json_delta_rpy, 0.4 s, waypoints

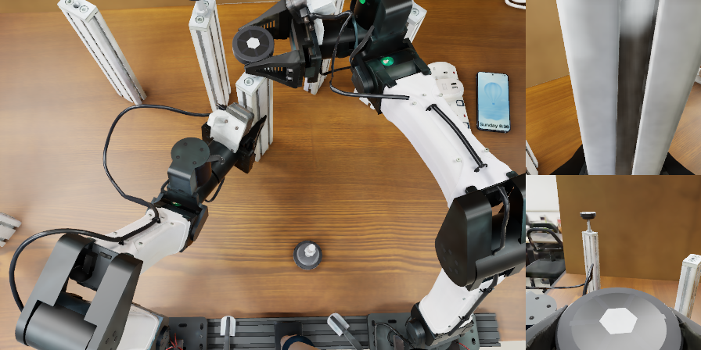R 388 52 376, -14 99 0, 99 14 -1, 57. L 381 51 174, 80 -57 -20, -58 -81 0, 30. Camera 28 32 911, 31 1 -95, -2 -100 -2

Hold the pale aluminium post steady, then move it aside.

{"right": {"position": {"x": 0.7, "y": 0.4, "z": -19.1}, "rotation": {"roll": -0.6, "pitch": 1.1, "yaw": -0.1}, "grip": 0.46}, "left": {"position": {"x": 0.1, "y": 0.1, "z": 0.0}, "grip": 0.14}}
